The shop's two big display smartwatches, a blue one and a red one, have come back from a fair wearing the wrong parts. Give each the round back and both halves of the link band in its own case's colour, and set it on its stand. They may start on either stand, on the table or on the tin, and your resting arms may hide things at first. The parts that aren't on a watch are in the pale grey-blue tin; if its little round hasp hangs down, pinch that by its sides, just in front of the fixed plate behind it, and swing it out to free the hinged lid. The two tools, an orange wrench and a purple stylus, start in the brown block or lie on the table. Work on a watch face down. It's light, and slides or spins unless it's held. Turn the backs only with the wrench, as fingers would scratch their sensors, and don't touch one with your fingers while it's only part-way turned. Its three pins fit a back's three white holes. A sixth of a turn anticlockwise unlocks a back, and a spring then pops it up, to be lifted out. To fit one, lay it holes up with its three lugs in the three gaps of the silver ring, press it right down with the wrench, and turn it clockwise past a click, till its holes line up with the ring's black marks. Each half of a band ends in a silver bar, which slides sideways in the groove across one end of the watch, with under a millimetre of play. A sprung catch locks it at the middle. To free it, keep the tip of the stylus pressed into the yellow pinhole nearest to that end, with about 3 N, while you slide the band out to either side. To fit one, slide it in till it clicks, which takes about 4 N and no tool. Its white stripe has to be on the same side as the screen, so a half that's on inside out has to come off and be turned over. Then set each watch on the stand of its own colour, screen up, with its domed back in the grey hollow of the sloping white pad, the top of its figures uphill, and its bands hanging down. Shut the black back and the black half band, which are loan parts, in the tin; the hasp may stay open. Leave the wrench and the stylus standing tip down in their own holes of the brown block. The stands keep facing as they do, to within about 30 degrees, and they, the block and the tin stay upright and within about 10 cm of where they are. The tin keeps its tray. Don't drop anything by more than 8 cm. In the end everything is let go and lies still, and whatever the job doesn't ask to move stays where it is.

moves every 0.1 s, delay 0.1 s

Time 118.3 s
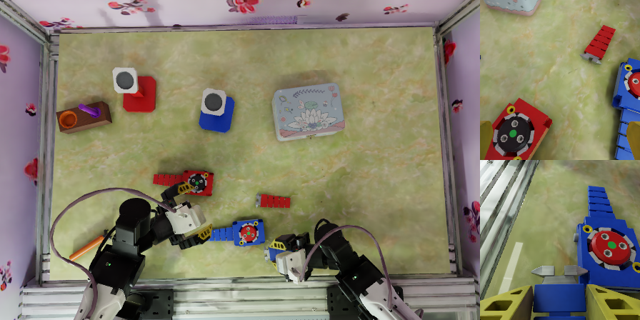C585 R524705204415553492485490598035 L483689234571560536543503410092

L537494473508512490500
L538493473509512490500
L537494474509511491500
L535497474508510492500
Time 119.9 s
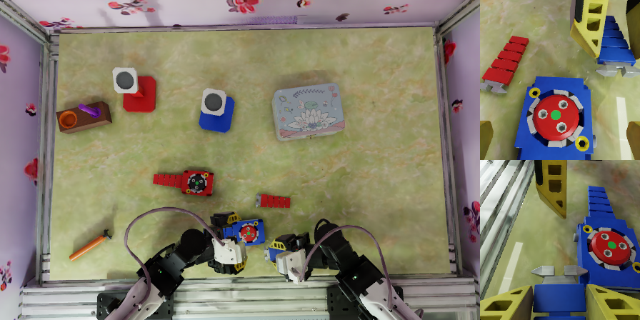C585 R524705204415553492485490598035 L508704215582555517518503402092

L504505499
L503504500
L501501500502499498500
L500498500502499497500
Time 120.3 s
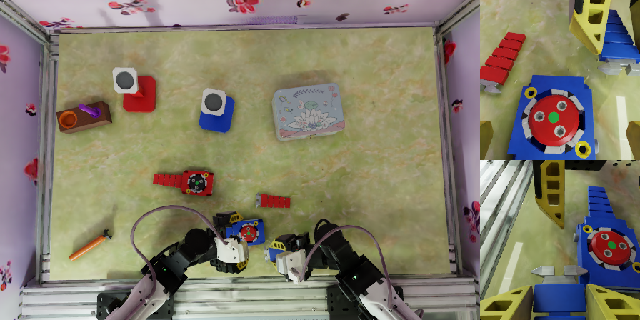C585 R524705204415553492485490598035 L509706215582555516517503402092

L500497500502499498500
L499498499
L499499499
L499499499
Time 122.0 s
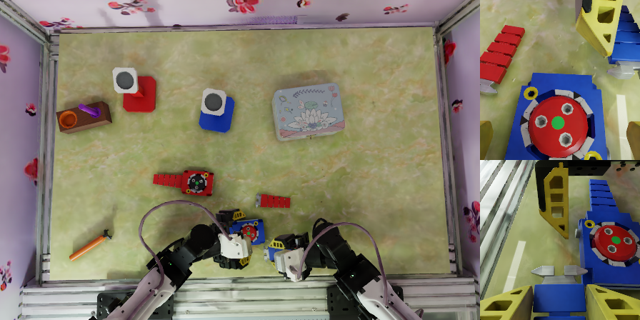C585 R524707204416554492486494599035 L511710216581557515517503401092

R499501500 L506505501497506502500
L503510499495505503500
L502512498495505503500
L501509498495504503500
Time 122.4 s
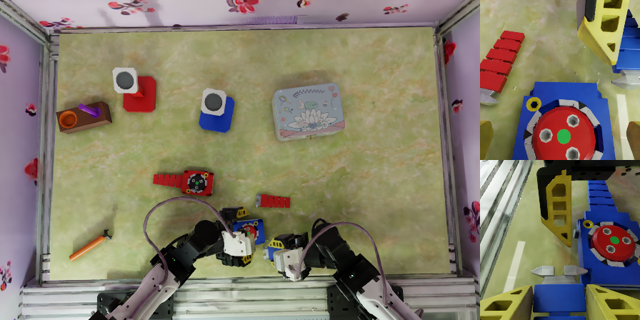C585 R523707204416554492487494599035 L512710217581557514515503401092

L501506498496504502500
L502502499497503501500
R501502499 L502502499497503501500
R502502498 L501502499497503501500
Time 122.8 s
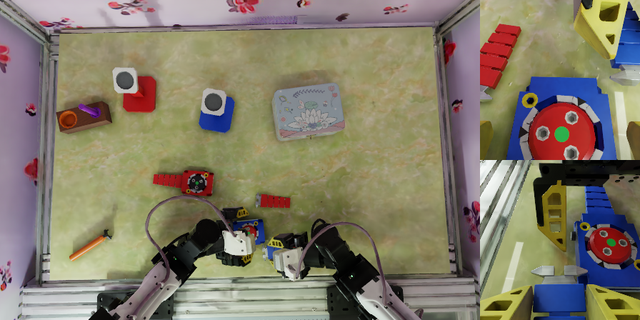C585 R523707204416554493488494599035 L512712217580558512514502401092

R502502498 L501503499497503501500
R501501498 L501503499497503501500
L500503498497502501500
L499502498
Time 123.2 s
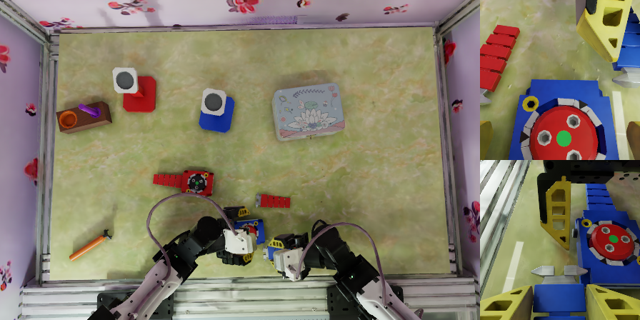C585 R523708204416554493488494599035 L513712217580559510512500401092

hold
hold
hold
hold
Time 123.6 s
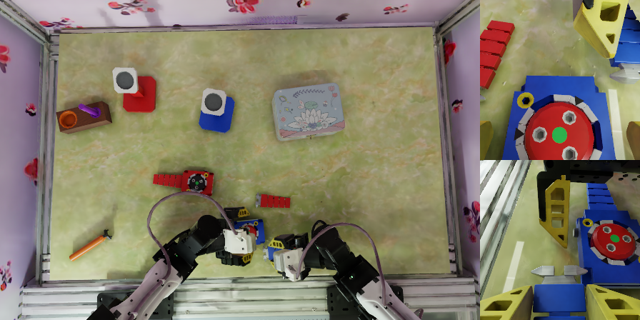C585 R523708204416554493488494599035 L512712217580559508511498401092

R499500501 L501500501501500500460
R499502501499500500490 L501500501501500500460
R499503501 L500500501501500500478
R499505501498500499490 L500500501501500500487
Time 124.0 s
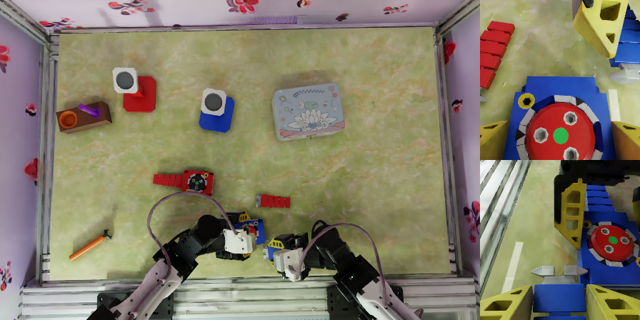C585 R523707204416554494488493599035 L513712217580559508511498401066

R499506501497500498490 L500500501500500500487
R499507501496500497490 L500500501501500500487
R498505501497500498490 L499502500500499501490
R498504501497500498490 L497505499
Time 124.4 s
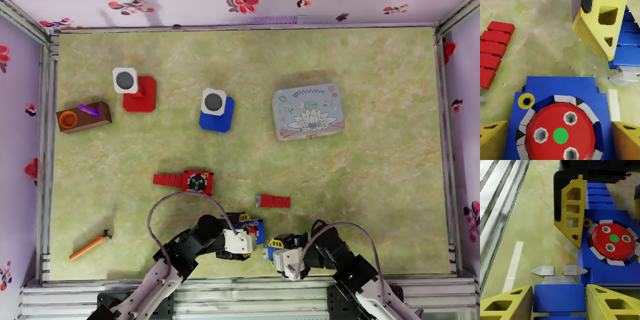C585 R523708204416554493488495599035 L513712217580559508511498401066

R498503502 L496507499499499502490
R498502503 L496506499
R498502503 L496506499
R498502503 L496506499
R498501503 L496506499
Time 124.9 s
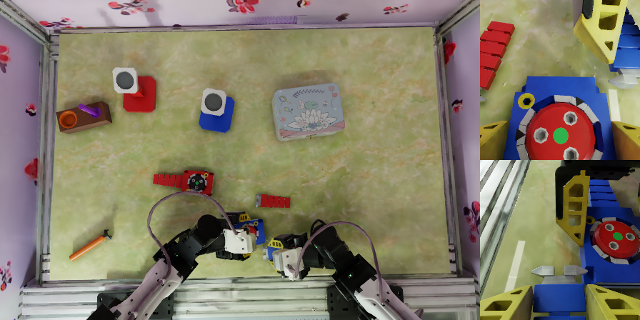C585 R523709204417555492488496599035 L513712217580559508511498401066

R499500502 L496506499
L496506499
L496506499
R501502499 L496506499
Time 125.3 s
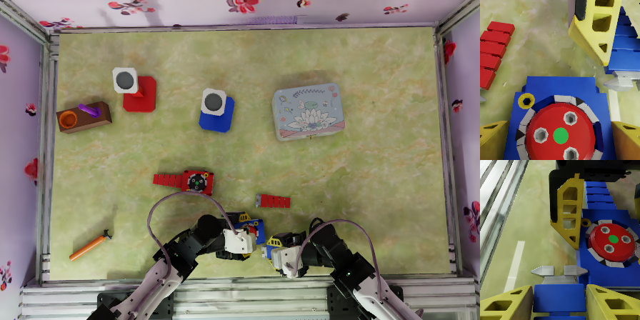C585 R523709204417555492488496599035 L513712217580559508511498401066

L496506499
L497506499
L496506499
L496506499
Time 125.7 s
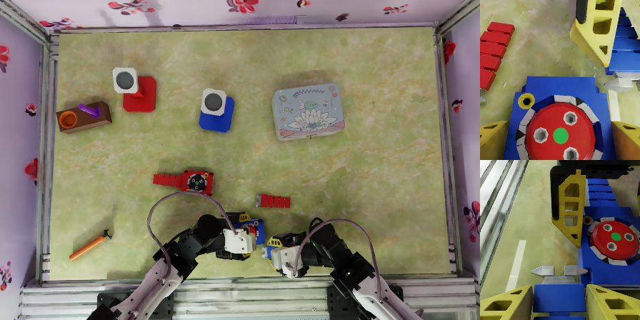C585 R523709204417556492488497599035 L513712217580559508511498401066

L496506499
R500501500 L496506499
R501503500 L496506499499499503490
R501504502499501499490 L496506499
R502504504 L496506499
R501504504499501499490 L496506499
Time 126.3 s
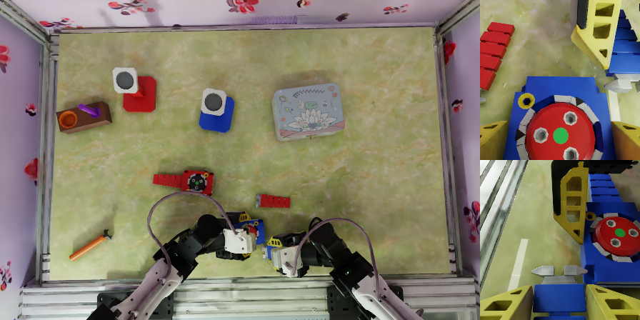C585 R523710204418557491488499599035 L513712217581559508511498401066

R500503503 L496506499
R500503503499501500490 L496506499
R501503503 L497506499
R500503503499501499490 L497506498
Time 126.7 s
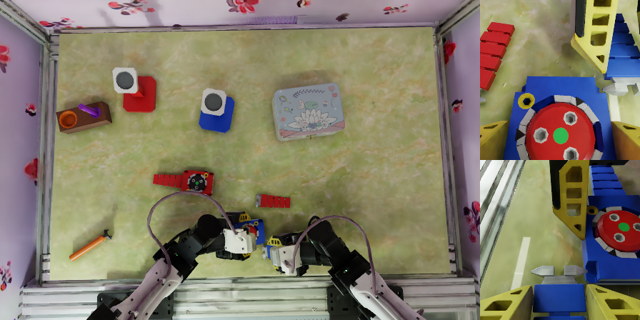C585 R523712204419558490488501599035 L513712217581559508511498401066

R500502504 L497505498
R498501504 L497505498
R497501502500500500490 L497505498
R497500505 L497506498
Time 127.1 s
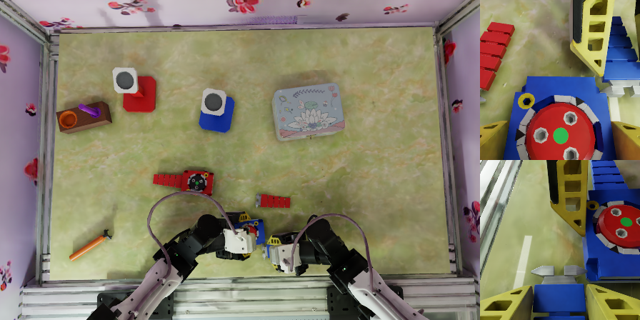C585 R523713204420559489489503599035 L513712217581559508511498401066

R498498509 L497505498
R499498511 L497505498
R500499510 L497505498
R501500509 L497505498
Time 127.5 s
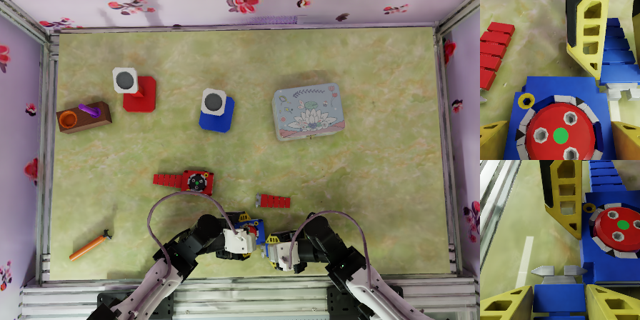C585 R522713205420558488488505599035 L513712217581559508511498401066

R501500511503501501490 L497505498
R501499513504501500490 L497505498
R501499515505502500490 L497505498
R501498516505502500490 L497505498
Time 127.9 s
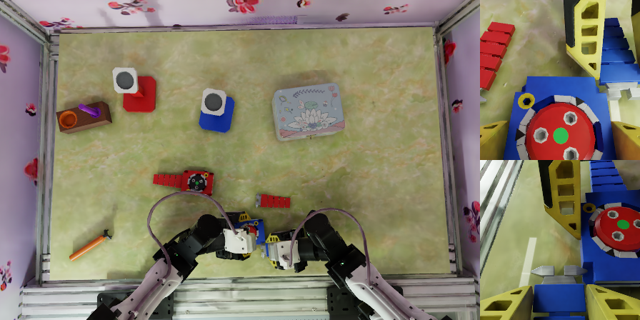C585 R522713205420558486487507599035 L513712217580559508511499401066

R500498518506502500490 L497505498
R500498517506502500490 L497505498
R500498516506502500490 L497505497
R500498515507502500490 L497505497
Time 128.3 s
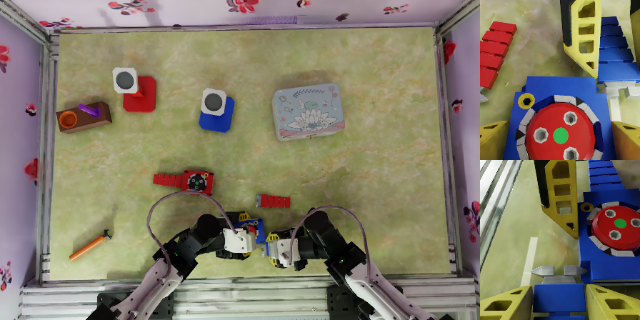C585 R522713206420558485487508599035 L512712217580559508511499401066

R500498514507502500490 L497505497
R500499510505501501490 L497505497
R500500506504500501490 L497505497
R500499506504500501490 L498505497
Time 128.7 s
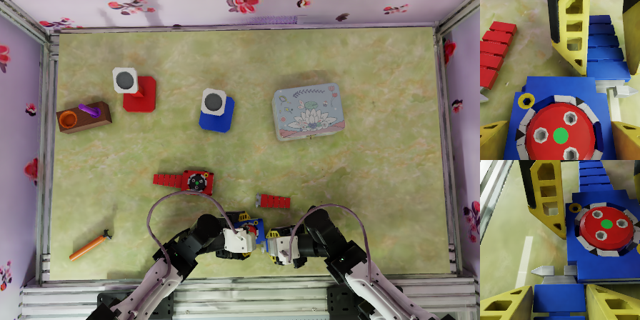C585 R522712208420559488489505599035 L512712217580559508511499401066

R500499505503500501490 L498504497
R501499504 L498504497
R501499504 L498504498
R500499504 L497504498
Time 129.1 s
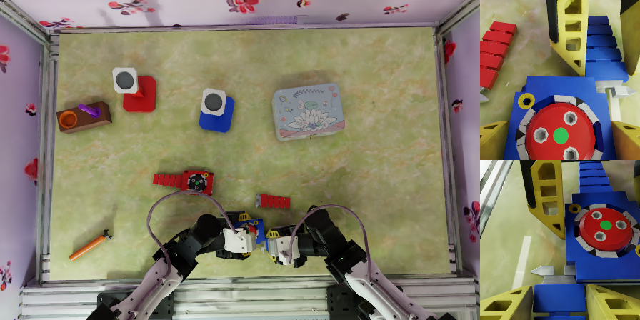C585 R522712208420559488488503599035 L513712217580559508511499401066

R500499503 L497504498
R500499503 L497504497
R500499502 L497504497
R500499502 L497504497
L497504497
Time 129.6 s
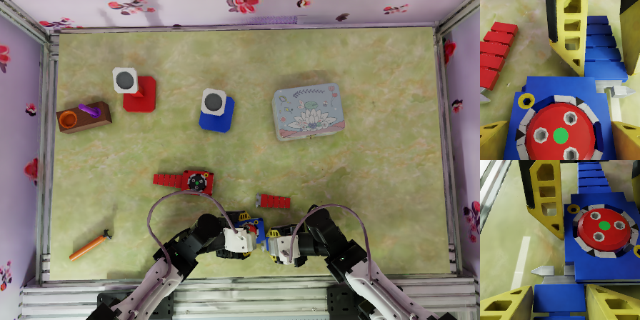C585 R522712209420558489488503599035 L513712218580559509512499401066

L497504498
R500500501501501500514 L497504498
R500499501501501500511 L497504498
R500500501500501500508 L497504497
R499500493 L497504498
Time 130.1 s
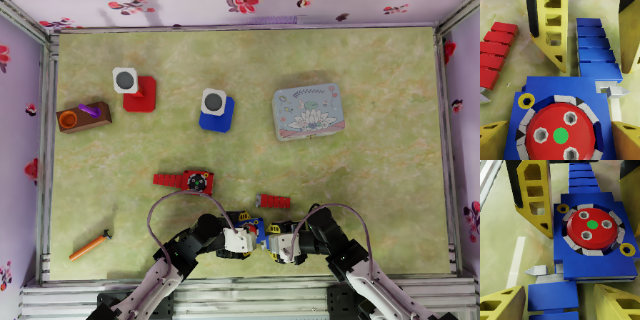C585 R523712211419558492491500600046 L513712218580559509512499401066

R499500493498498500500 L497504498
R499500493 L497504498
R499501494 L497504498
R499501494 L497504498
R500502496 L497504498
R501503500 L497504498
R502504503 L497504498
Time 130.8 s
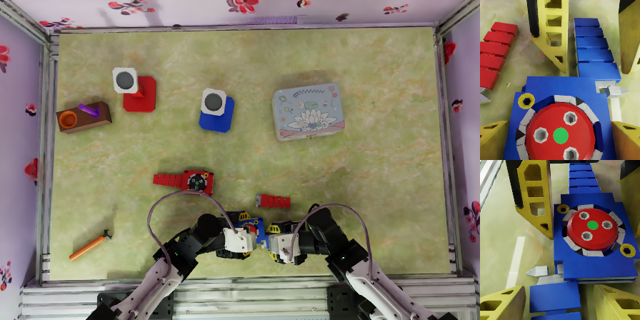C585 R522712211419558492490500600046 L513712218580559509512499401066

R502505505 L497504498
R502505506498499500540 L497504498
R502504506498499500540 L497504498
R501503504499498500528 L497504498
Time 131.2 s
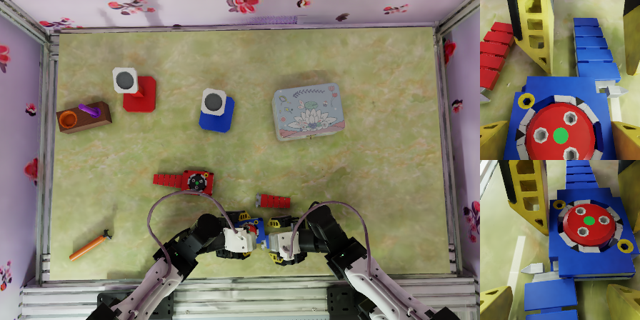C585 R523713212419559492491501600075 L513712218580559509512499401066

R501503502498496500508 L497504498
R501504501498495500505 L497504498
R501504501497495500500 L497504497
R499504498496494500500 L497504497
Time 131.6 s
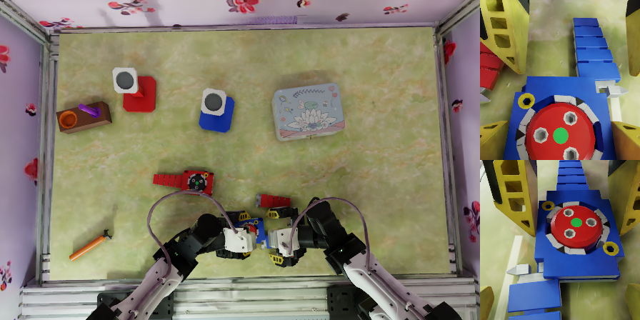C585 R522713215419559492490499599093 L513712218580559509512499401066

R497503496496494500500 L497504498
R493502497496495500500 L497504498
R490502497496496500500 L497504498
R492503497495496500500 L497504498
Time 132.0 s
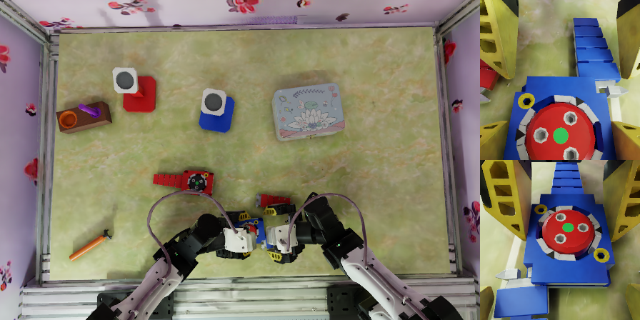C585 R521713217419558491487498599093 L513712218580559509512499401066

R491504495495497500500 L497504498
R492504495495498500500 L497504498
R490503494496498500500 L497504498
R493503497497499500495 L497504498
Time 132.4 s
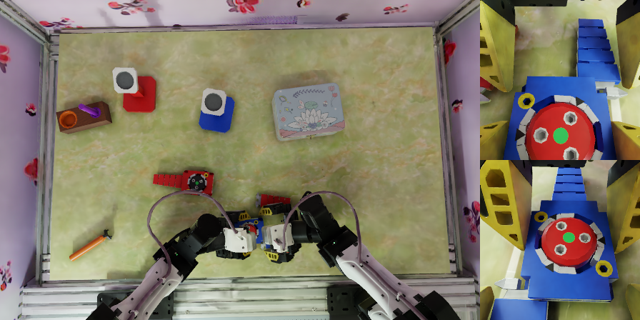C585 R518713216420558488485500599093 L513712218580559509512499401066

R495502499497500500495 L497504498
R499503503498501500494 L497504498
R500503505498501500494 L497504498
R500503506498501500494 L497504498
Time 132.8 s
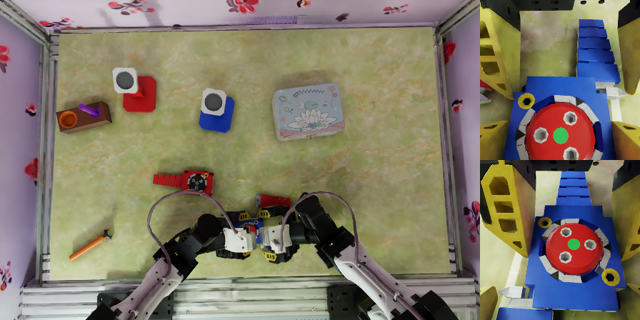C585 R517713215420558487485501599086 L513712218580559509512499401066

R499503506498500500494 L497504498
R499503505498500500494 L497504498
R499503505498500500495 L497504498
R500503503498500499494 L497504498
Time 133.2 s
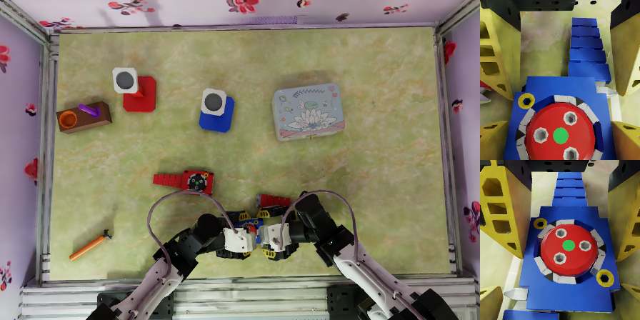C585 R517713216420558487485500599079 L513712218580559509512499401066

R500503502498500499495 L497504498
R500503502498500499494 L497504497
R501504501498499500494 L497504497
R501504500498499500494 L497504498
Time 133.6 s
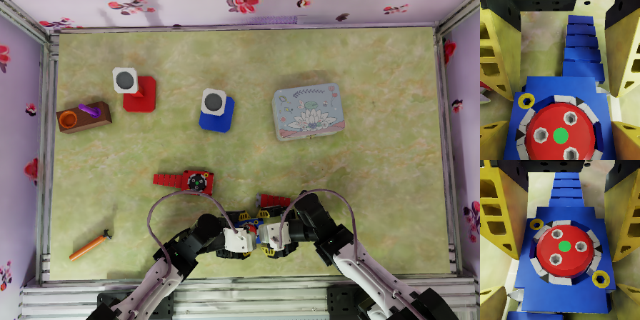C585 R517713217420558488485501599073 L513712218580559509512499401066

R501503499499499499494 L497504498
R501503498499499499494 L497504498
R502502497499499499494 L497504498
R502502497499499499494 L497504498
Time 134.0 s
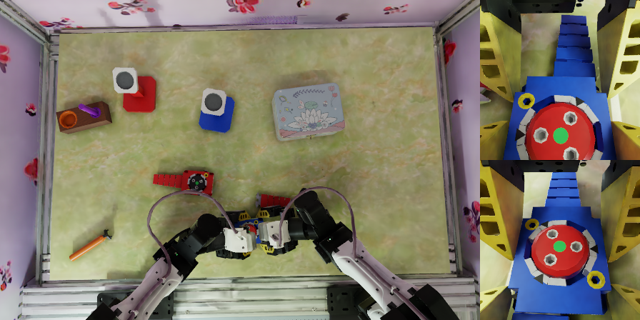C585 R516713217419558487485501599066 L513712218580559509512499401066

R502502497499499499495 L497504498
R502502497499499499495 L497504498
R502502497499500500507 L497504498
R501502497 L497504498
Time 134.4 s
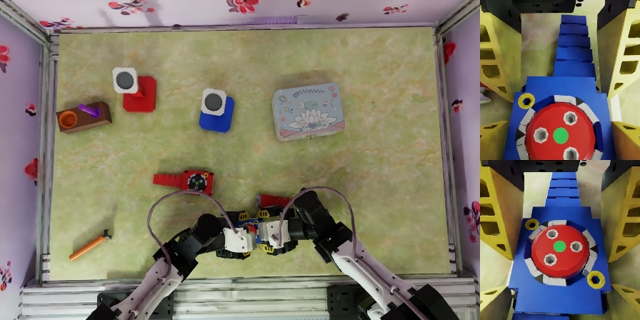C585 R516713217420558487485501599066 L513712218580559509512499401066

R501502497 L497504497
R502502497 L497504498
R502502497499500500515 L497504498499499501528
R502502497499500500515 L497504498499500501528
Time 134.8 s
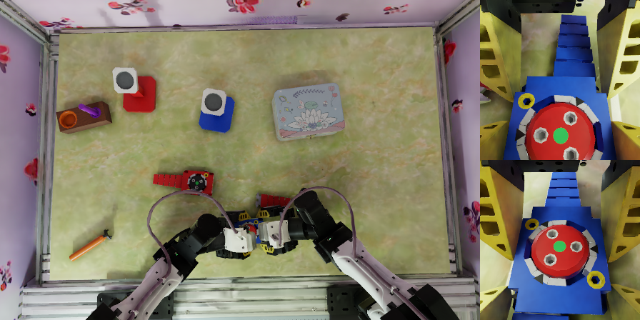C585 R516714217420558487485501599069 L512712218580559509512499401069

R501501497499500500509 L498503497499500501519
L505493501500500497500
L505493500500500497500
L504493500499500497500
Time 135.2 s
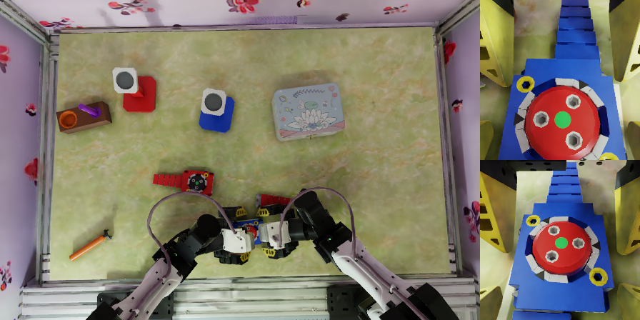C585 R517714217420558486484502599080 L511715217578562509512499401092

R503495501501502501500 L499482500502499494500
R506491502503503501500 L494470500506498491500
R509486503504504502500 L487460499509496488500
R510482505506505503500 L487450503512495485500
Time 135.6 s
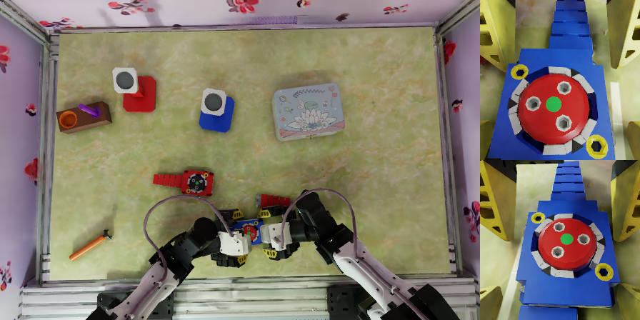C585 R518714215420558486484502599080 L507715214577563510514499401092

R508481507507504503500 L485445510516493483500
R506484506506503502500 L485444513518492481500
R504487505506502501500 L484449512517492481500
R503490504505502500500 L492456512515495484500
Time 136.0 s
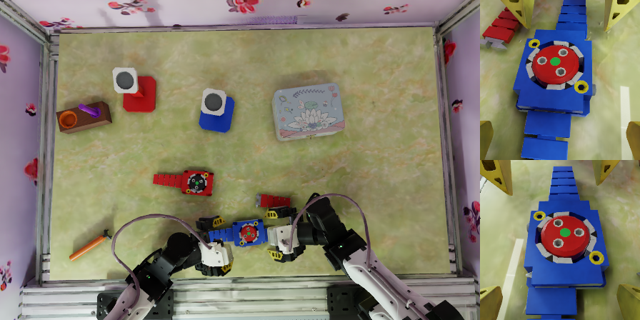C585 R521711216418557491488499599080 L496709212578559522523505403092

R506496500506499494500 L504459513513498485500
R509501498507497489500 L512460513511501487500
R508502499507497489500 L514463512510502487500
R506499503508495485500 L514463513510502487500
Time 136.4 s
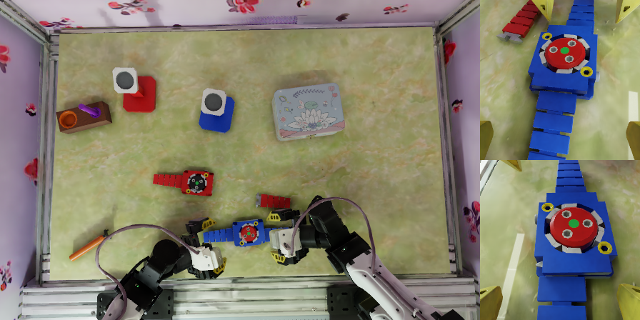C585 R524712214421561490487499599080 L492708212578557527528508404092

R502496506509493481500 L515462513511502487500
R499491509511492478500 L515462513511502487500
R501491509511491476500 L515464512511502488500
R502492508510492474500 L514468511509502489500
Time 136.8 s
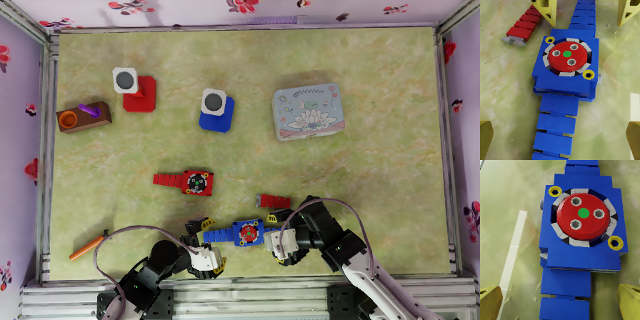C585 R524712214433573488480498598080 L492706212579555528528509404092

R501492507509493475500 L513472510508502490500
R502494506507494478500 L511477510507502492500
R503499505505496479500 L508481509506501494500
R503501504504496480500 L505488506505500496500
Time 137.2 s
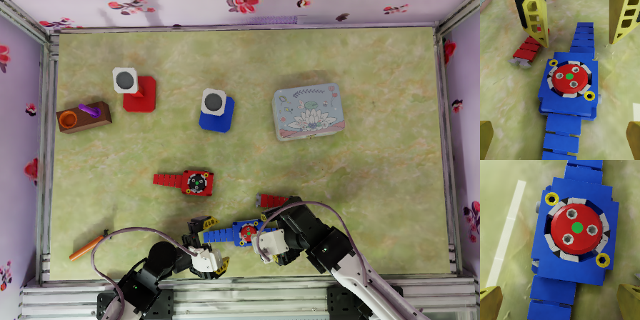C585 R522709215449585490471494596080 L495701214583548529527511404092

R500499504505496481500 L502495503503500498500
R498496506505496484500
R500496506505498488500 L499502500
R502497506504499492500 L498504499
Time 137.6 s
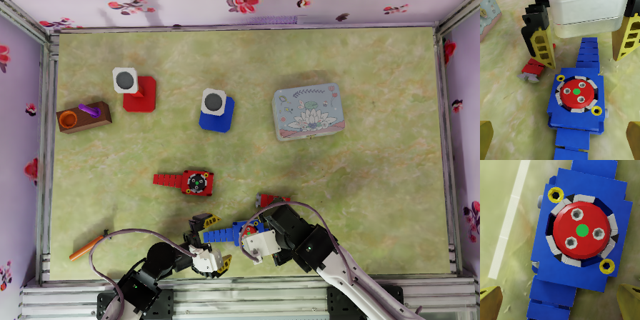C585 R521710215463592489466497594080 L496698216584544531527515405092

R503497504503500494500 L498504499
R501496505503500496500 L498504499
R499496505503500497500 L498504498
R498495506503500497500 L499504498
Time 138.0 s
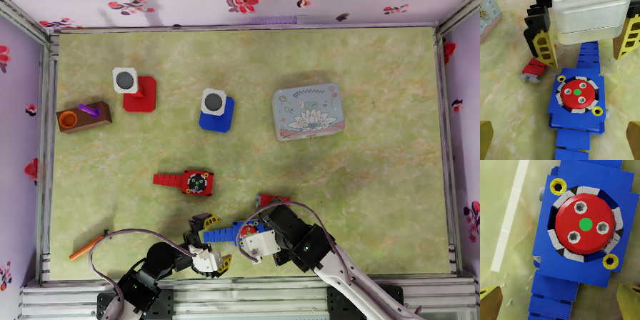C585 R522710215466594489466498594080 L496697216584544531527515405092

R498496505503500498500 L499504498
R499498503 L499504498
L499504498
L499504498
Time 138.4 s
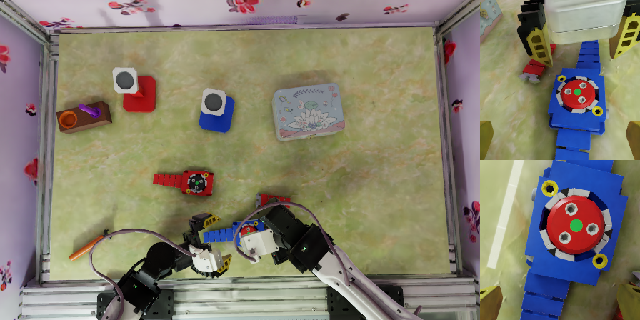C585 R522709217468594492465496594080 L496697216584544531527515405092

L499504498
L499504498
L499504498
L499504499
R499503500499500500500 L498504499
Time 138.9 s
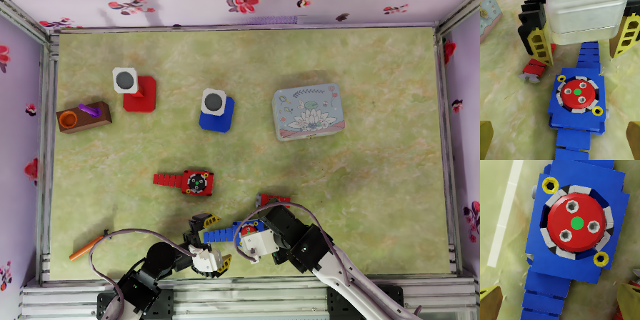C585 R522709217469595492465496594080 L496698216584544531527515405092

R499506500498499499500 L499503499
R499508500 L499502499
R499509500498499498500
R499506500
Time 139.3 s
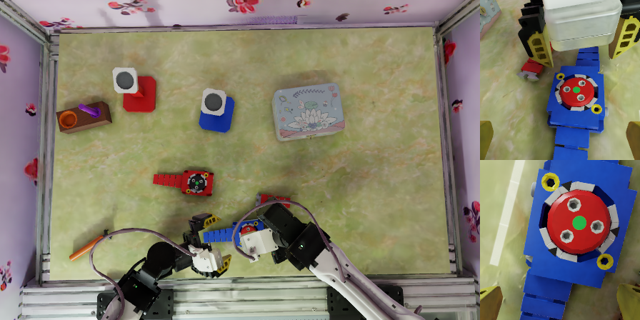C585 R522711217471595490465499594080 L496698216584544531527514405092

R499506501499499499500
R500506502499499499500
R500506503
R501504502
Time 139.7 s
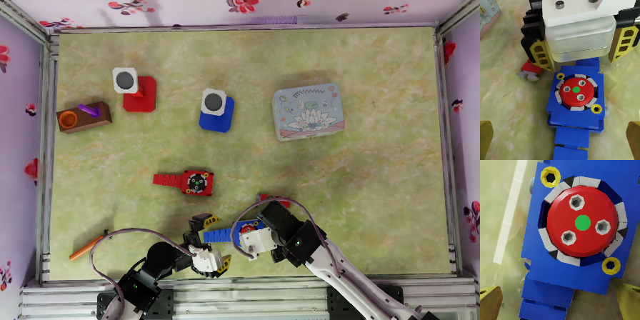C585 R522713216472595489465501594080 L496698216584544531527514405092

R501502502
R500501503500500501495
R500501503500500501495
R500501503500499501494
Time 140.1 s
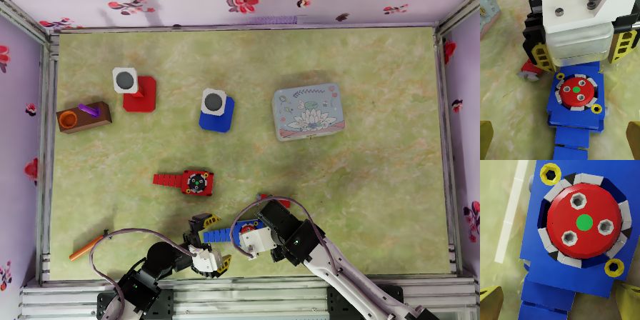C585 R522714216473596488465502594077 L496698216584544531527514405092

R500500502500499501494
R500500502500499501494
R500501501500499501494
R500500501500500501494
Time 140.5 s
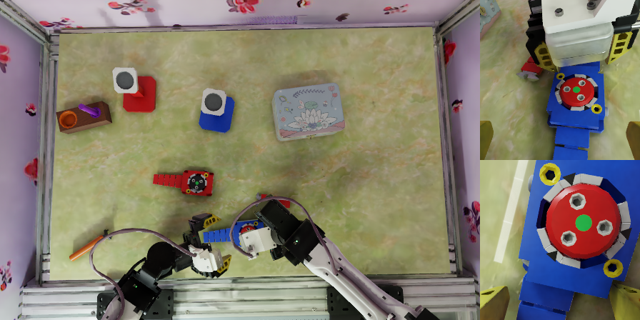C585 R522714217473596488465501594069 L496698216584544531527514405092

R500500501500500501494
R499500500500500500494
R499500500500500500494
R499500500500500500494
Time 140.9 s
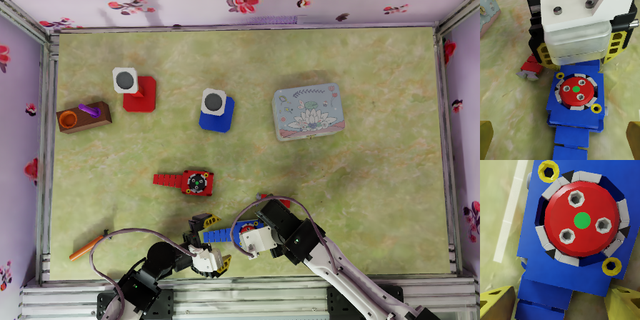C585 R523714217473596488464501593060 L496698215584545531527514405092

R499500499500500500494
R499500499499500500494
R500500499499500500494
R500500499499500500494
